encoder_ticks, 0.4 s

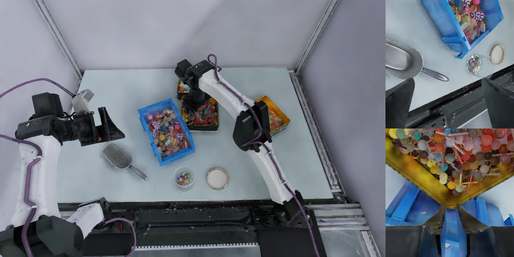R joints 37 144 142 -80 9 84, 409 5 100, 20 -3 -98, -74 -66 -13, 12. L joints 17 61 60 -60 38 5, 232 267 224, 55 -50 -67, -15 -85 50, 84. Camera -142 16 859, 53 -2 -85, -3 -100 1
2465,3681,3663,1138,2145,3003,12,2237,2747,2733,1370,2483,2110,84

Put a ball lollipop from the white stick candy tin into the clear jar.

2454,3711,3699,1112,2128,3001,11,2237,2747,2733,1370,2483,2110,84
